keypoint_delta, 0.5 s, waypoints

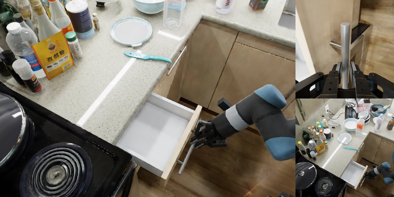R 173 724 319, -59 80 -11, 76 50 -42, 16. Camera 651, 0 82 57, 100 0 0

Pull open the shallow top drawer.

R570500464503502500497498504
